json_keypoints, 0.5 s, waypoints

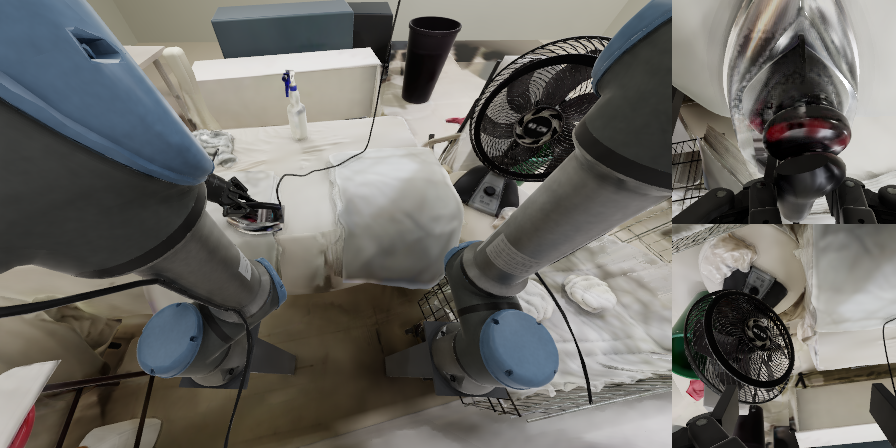R 261 -538 721, 47 3 -88, -3 100 2, 87. L 393 288 108, 16 -56 -81, 99 13 10, 31. Camera -49 3 660, 57 3 -82, 3 -100 -1
{"right": {"points": [204.4, -541.9, 826.8, 262.7, -592.0, 720.2, 260.0, -484.6, 722.3]}, "left": {"points": [374.0, 355.4, 206.1, 418.1, 291.7, 111.0, 367.9, 285.2, 105.7]}}

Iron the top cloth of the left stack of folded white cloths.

{"left": {"points": [370.4, 381.8, 212.4, 398.6, 322.8, 111.3, 378.8, 320.2, 109.2]}}
